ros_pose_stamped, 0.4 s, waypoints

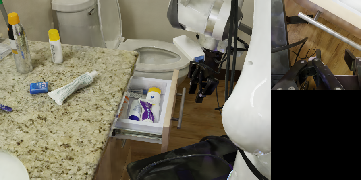R 403 -90 -34, -4 24 -97, 100 -7 -6, 48. Camera -308 380 610, 75 -28 -60, -35 -93 0
pose: {position: {x: 0.4026, y: -0.0902, z: -0.0336}, orientation: {x: -0.728, y: -0.674, z: -0.065, w: 0.102}}
gripper: {position: 0.0483}

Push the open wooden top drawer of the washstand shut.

pose: {position: {x: 0.4130, y: -0.0839, z: -0.0871}, orientation: {x: -0.720, y: -0.684, z: -0.051, w: 0.104}}
gripper: {position: 0.0000}
